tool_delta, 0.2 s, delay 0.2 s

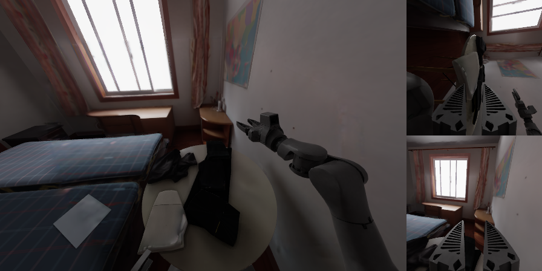R 215 279 561, -23 12 97, 97 -9 24, 59. L -219 604 105, 32 24 91, 9 -97 23, 49. Base. Camera 668, -1 54 84, 100 2 0

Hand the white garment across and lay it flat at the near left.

R500500500500500500501 L498496478501500500501 B500500500
